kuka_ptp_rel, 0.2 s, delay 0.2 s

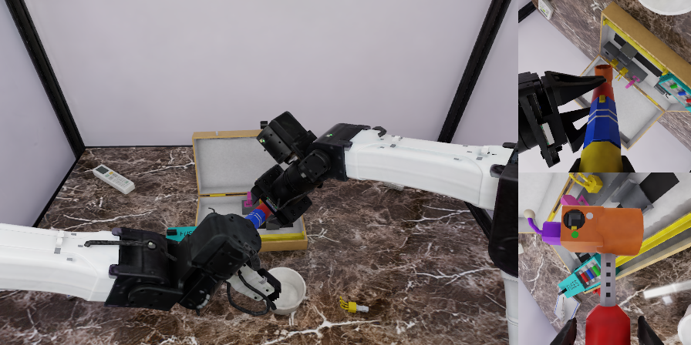R joints 53 115 100 -44 -1 89, 326 -8 145, 32 42 -85, -55 -65 -52, 46. L joints -75 92 62 -10 -49 98, 232 32 194, 86 -29 -43, -11 71 -70, 29. Camera -169 -1 663, 76 0 -65, 0 -100 -1

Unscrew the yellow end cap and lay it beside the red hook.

R: PTP_REL {A1 -0.20, A2 0.19, A3 0.18, A4 -0.18, A5 0.06, A6 -0.16}
L: GRIP(18.4)
